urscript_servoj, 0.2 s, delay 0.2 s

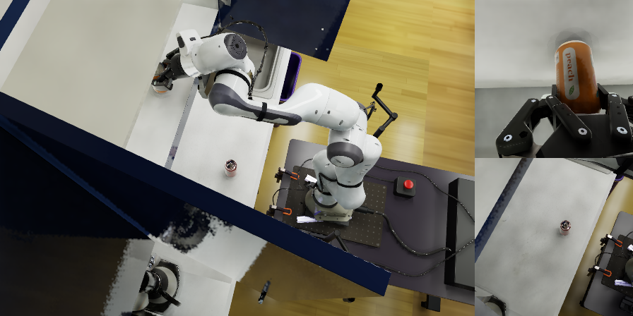R joints 45 -7 -48 -84 -3 129 -6, 679 -66 723, 76 -1 -64, 0 100 0, 58. Camera 271 525 1711, 9 -36 -93, -97 -24 0
servoj([0.7864, -0.1208, -0.8307, -1.4636, -0.0444, 2.2551, -0.1069])
rq_move(87)

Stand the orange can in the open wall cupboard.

servoj([0.7842, -0.1387, -0.8191, -1.5046, -0.0675, 2.2801, -0.0912])
rq_move(205)
